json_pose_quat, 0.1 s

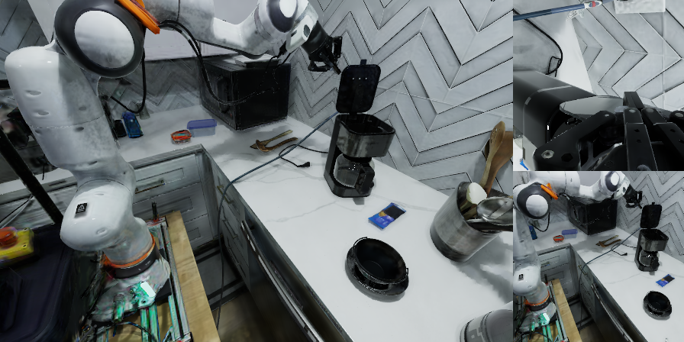R 738 77 385, 70 -19 -69, 66 -20 72, 1. Camera 151 -486 519, 36 73 -57, 89 -46 -2
{"arm": {"position": [0.738, 0.077, 0.385], "rotation": [0.312, 0.736, 0.550, 0.241], "gripper": 0.001}}

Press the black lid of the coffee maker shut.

{"arm": {"position": [0.753, 0.066, 0.388], "rotation": [0.313, 0.742, 0.546, 0.233]}}
